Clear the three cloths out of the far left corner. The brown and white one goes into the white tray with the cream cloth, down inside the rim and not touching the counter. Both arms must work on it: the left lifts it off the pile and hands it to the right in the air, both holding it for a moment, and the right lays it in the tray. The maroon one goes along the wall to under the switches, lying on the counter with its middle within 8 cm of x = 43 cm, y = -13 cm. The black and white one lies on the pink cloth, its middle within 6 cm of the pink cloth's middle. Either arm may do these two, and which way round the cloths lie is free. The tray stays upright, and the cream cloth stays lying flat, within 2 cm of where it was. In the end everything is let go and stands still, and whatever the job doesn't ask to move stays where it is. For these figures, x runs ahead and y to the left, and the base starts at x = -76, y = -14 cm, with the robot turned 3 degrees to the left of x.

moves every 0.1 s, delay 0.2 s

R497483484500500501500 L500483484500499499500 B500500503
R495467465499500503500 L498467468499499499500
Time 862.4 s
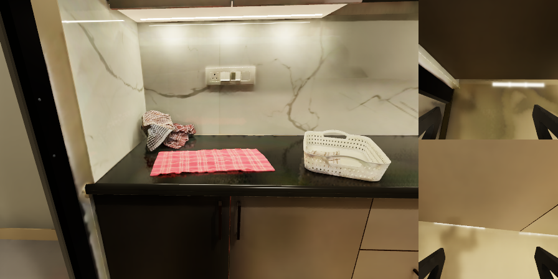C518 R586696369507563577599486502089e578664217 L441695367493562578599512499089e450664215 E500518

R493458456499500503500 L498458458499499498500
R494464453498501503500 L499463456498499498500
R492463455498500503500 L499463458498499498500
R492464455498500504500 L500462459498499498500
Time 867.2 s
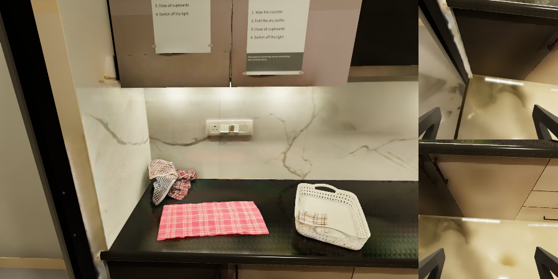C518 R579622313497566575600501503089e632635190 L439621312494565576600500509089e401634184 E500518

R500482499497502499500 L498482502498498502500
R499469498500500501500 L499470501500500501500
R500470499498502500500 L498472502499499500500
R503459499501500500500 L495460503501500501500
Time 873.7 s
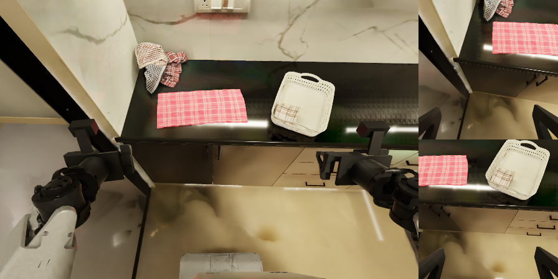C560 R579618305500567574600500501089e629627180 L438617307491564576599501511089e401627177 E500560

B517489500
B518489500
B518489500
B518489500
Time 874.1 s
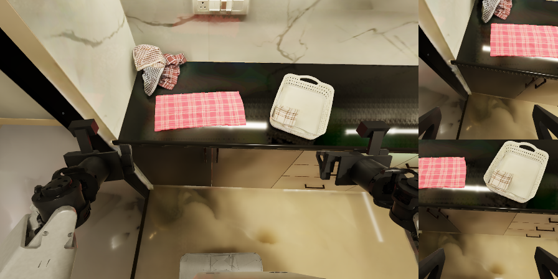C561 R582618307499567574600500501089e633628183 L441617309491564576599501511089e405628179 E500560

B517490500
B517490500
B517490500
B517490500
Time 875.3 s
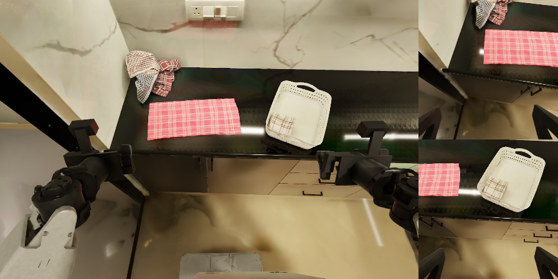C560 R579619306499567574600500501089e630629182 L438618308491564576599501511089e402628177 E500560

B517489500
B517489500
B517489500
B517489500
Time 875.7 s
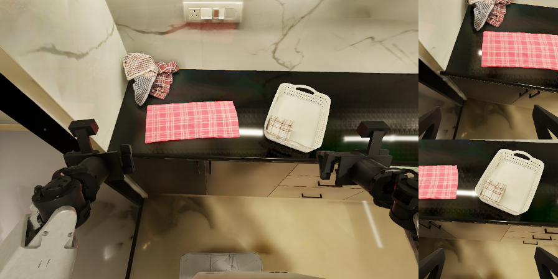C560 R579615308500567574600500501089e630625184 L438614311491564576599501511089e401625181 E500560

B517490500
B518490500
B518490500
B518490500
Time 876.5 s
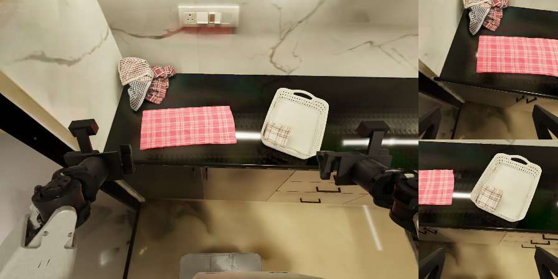C561 R578617308499567574600500502089e630626184 L438616310491564576599501511089e402626179 E500560

B517490500
B517490500
B517489500
B518489500
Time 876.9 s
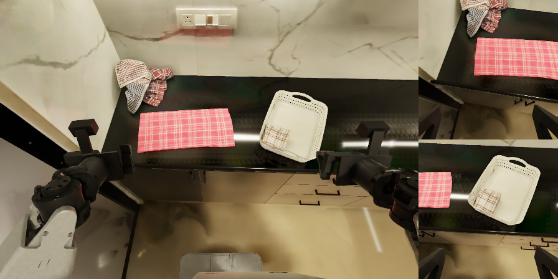C560 R578616308500567574600500501089e629626184 L438615311491564576599501511089e401626181 E500560

B518489500
B518490500
B517490500
B517490500
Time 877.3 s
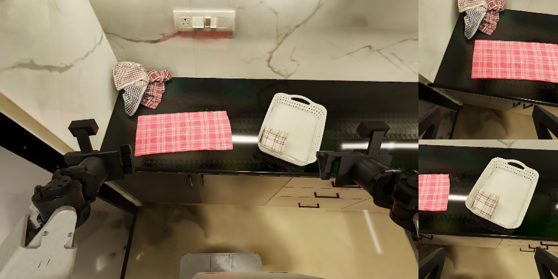C561 R578616307499567574600500502089e630626183 L437615308490564576599501512089e402625177 E500560

B517489500
B517489500
B518489500
B518489500
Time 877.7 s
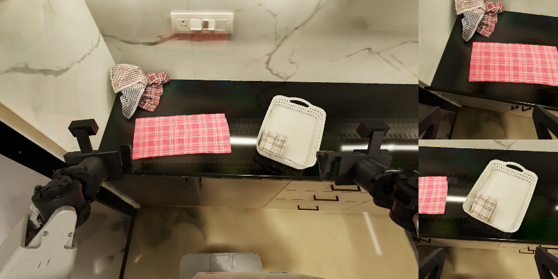C560 R575619306499567574600500502089e627628182 L434618308491564576599501511089e399628177 E500560

B518490500
B517490500
B517490500
B517490500
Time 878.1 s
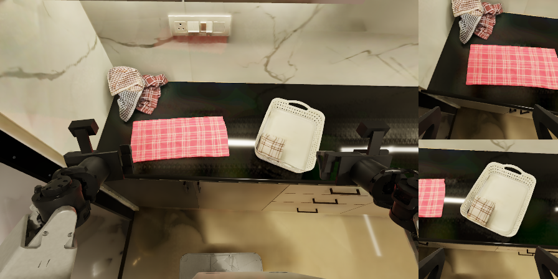C560 R580618311498567574600500503089e633628187 L439617311490564576599501513089e405628180 E500560

B517489500
B517489500
B518489500
B518489500
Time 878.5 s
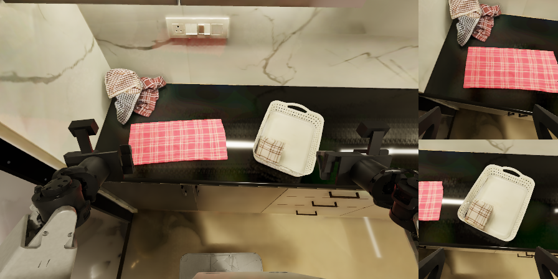C561 R578615309499567574600500502089e630624186 L437614310490564576599501512089e402624180 E500560

B518490500
B517490500
B517490500
B517489500
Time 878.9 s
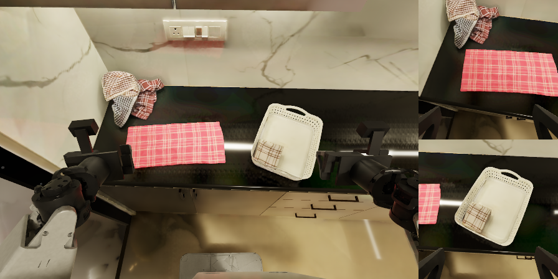C561 R579617307499567574600500502089e632626183 L438616308490564576599501512089e403626177 E500560

B517489500
B517489500
B518489500
B518490500
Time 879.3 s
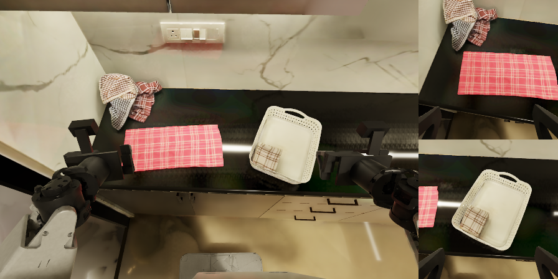C560 R580620310499567574600500502089e632629186 L439619312491564576599501511089e403629181 E500560

B518490500
B517490500
B517490500
B517489500
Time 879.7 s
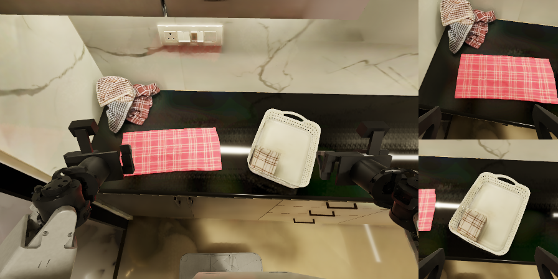C560 R577617308499567574600500502089e630627184 L436616309490564576599501512089e401627178 E500560

B517489500
B518489500
B518489500
B518490500
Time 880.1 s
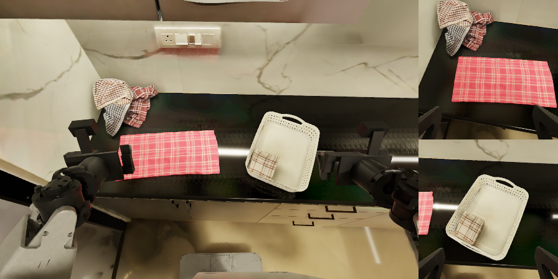C560 R577617308499567574600500502089e629626184 L437616310491564576599501512089e401626179 E500560

B517490500
B517490500
B517490500
B517489500
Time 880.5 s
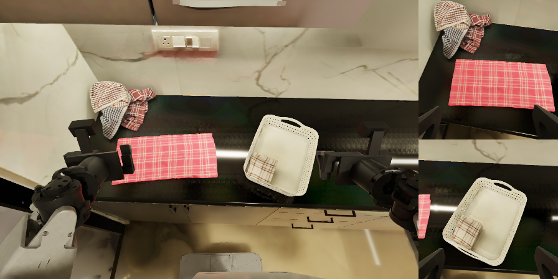C560 R578619309499567574600500502089e631628185 L438618310490564576599501512089e403628179 E500560

B517489500
B517489500
B518489500
B518490500
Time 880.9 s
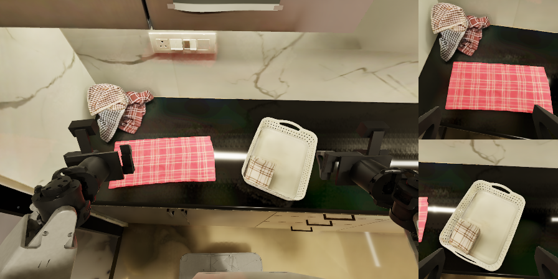C560 R579617309500567574600500500089e629626185 L438616313492564576599501510089e401626183 E500560

B518490500
B517490500
B517489500
B517489500
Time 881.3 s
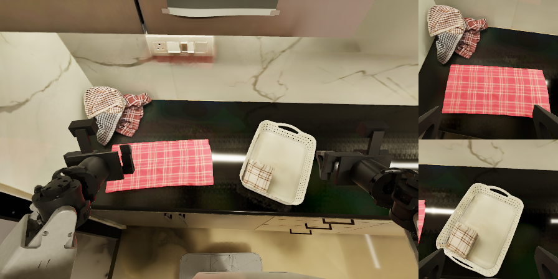C561 R579619306499567574600500502089e631629183 L438618307490564576599501512089e403629176 E500560

B517489500
B517490500
B517490500
B517490500
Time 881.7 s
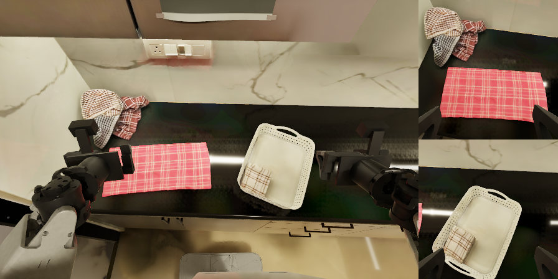C560 R580617309498567574600500503089e633627186 L439616309490564576599501513089e405627178 E500560

B518490500
B518489500
B518489500
B517489500
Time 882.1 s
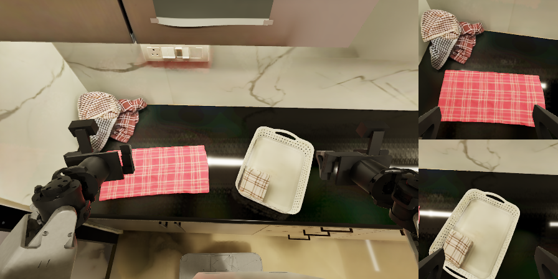C560 R579616307500567574600500500089e629626182 L438615311492564576600501510089e400626181 E500560

B517489500
B513492500
B509495500
B505497500
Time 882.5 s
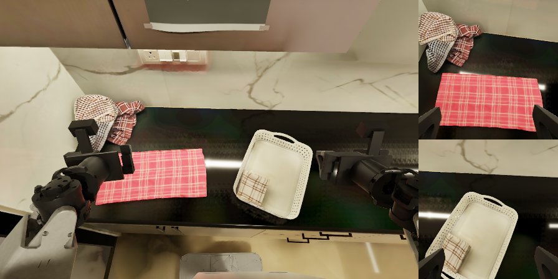C560 R578616308499567574600500502089e630626185 L437615309490564576599501512089e402626178 E500560

hold
hold
hold
L490504510498499500500
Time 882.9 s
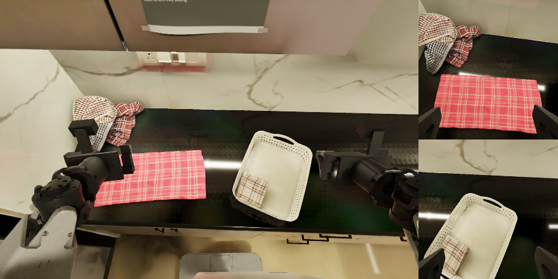C560 R581617305499567574600500502089e633627182 L440616306490564576599501512089e405627176 E500560

L480510519497499499500
L474513525496499499500e469480520
L481506517e462473516
L480507518497499501500e462470517
L476510521497499502500
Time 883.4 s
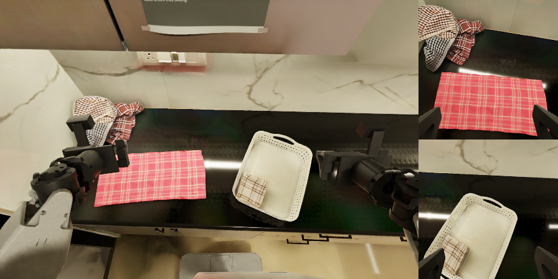C560 R581617305499567574600500502089e633627182 L433622312491568573599499514089e401625179 E500560

L473513524497498501500
L483508516e475476515
L484507516498499500495e468468517
L479508520496500500495e466464521
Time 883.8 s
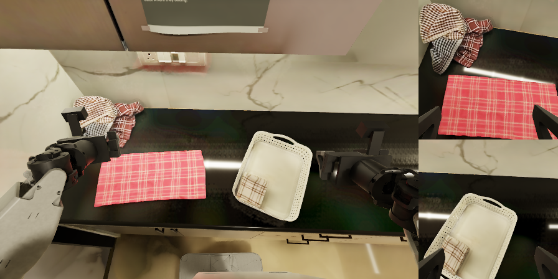C560 R581617305499567574600500502089e633627182 L424627320489571570599500516089e389617186 E500560

L471512524496499501500
L478505519
L483506517498499500500e480473517
L482509520497499499500e475466522
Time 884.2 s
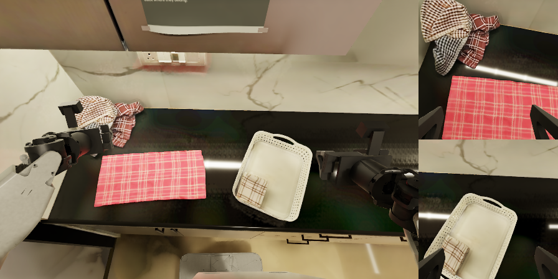C560 R581617305499567574600500502089e633627182 L416631327488574566599501517085e379607193 E500560

L471512525496499501500e474463527
L471502521499498503500
L478498521500499501500
L483508521497499498500e490482521
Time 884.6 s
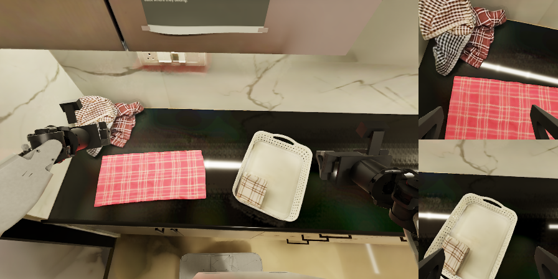C560 R581617305499567574600500502089e633627182 L409638333489578562598500518085e373599200 E500560

L476515523495498499500e490480525
L475501519
L475492524501498502495
L480505523498499499495e499493519
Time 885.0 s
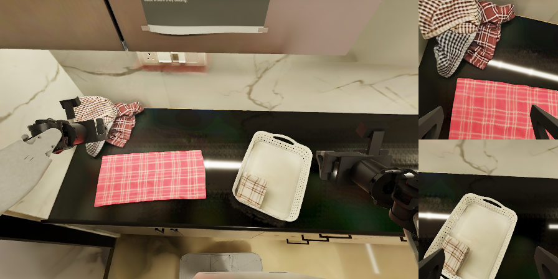C560 R581617305499567574600500502089e633627182 L402644339490581558598499519085e370594207 E500560

L478515523496499498500e500495523
L480505518
L476498522499498501500
L476503524498499500500e503498522
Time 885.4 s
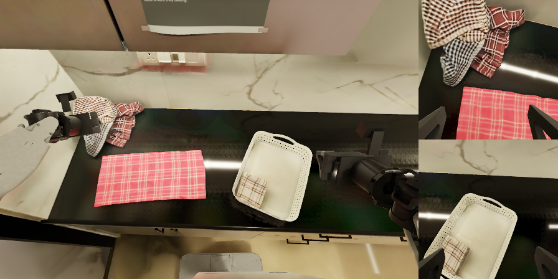C560 R581617305499567574600500502089e633627182 L395649347490583555598498520080e370593214 E500560

L477510526497499499500e504498525
L482505519
L479502522499498500500
L478507523498498499500e506499524
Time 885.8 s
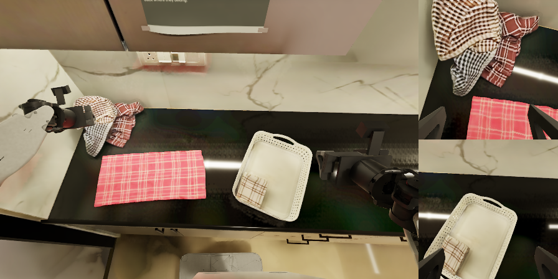C560 R581617305499567574600500502089e633627182 L386652354489585552598500521080e371593221 E500560

L479512525497499499500e507498528
L482505519
L477500523498498500495
L477506525497498499495e508496529
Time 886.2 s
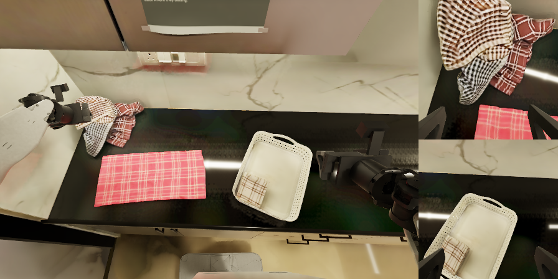C560 R581617305499567574600500502089e633627182 L379657361489587548597500523080e373595228 E500560

L481510526497498498500e509495531
L483505520
L481500520499499500500
L485502517499499500500e505492521
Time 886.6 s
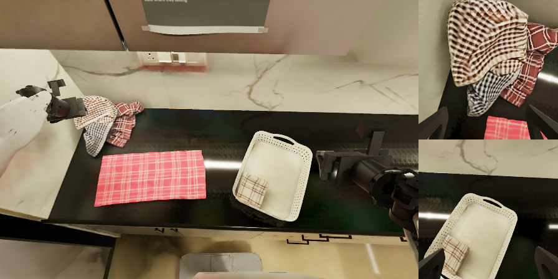C560 R581617305499567574600500502089e633627182 L371661369489589545597500524076e376595237 E500560

L489503514e503489520
L491499514500499499500
L490494513
L493496510500499500500
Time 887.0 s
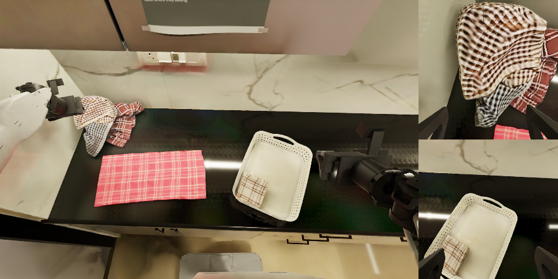C560 R581617305499567574600500502089e633627182 L365665373489590542597501525076e378593245 E500560

L496501506e501490511
L498503505498500500500e501489511
L495497507
L492491510
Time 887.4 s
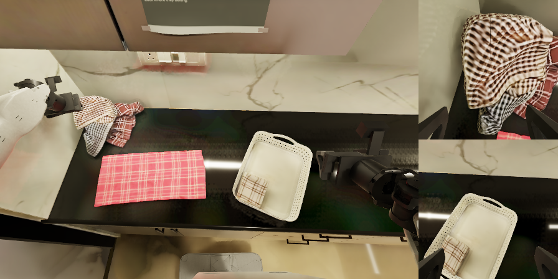C560 R581617305499567574600500502089e633627182 L363667376489591541597501526076e379592249 E500560

L496495506
L497499502
Le498493503
Le498493502
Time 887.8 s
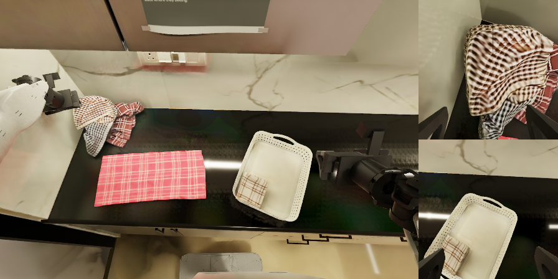C560 R581617305499567574600500502089e633627182 L361664379488590542596500526076e380591252 E500560

L500497501
L499494502
L500497500
hold
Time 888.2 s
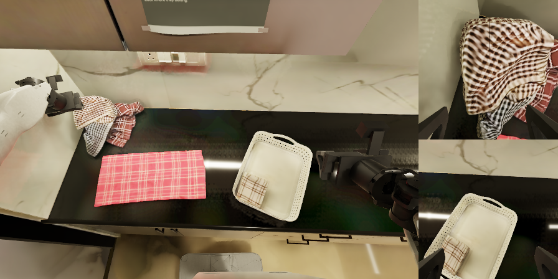C560 R581617305499567574600500502089e633627182 L362666378489591541597500526076e380590252 E500560

hold
hold
hold
hold
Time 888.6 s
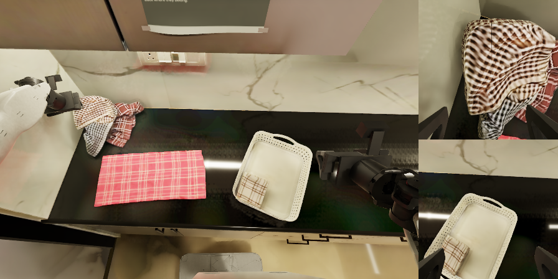C560 R581617305499567574600500502089e633627182 L361666378489591541597501526076e380590252 E500560

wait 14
L497507504500497499500
L495518507499493499500
L495524509499492500500
L505523511500494499500
L498525512500493500500e520508521
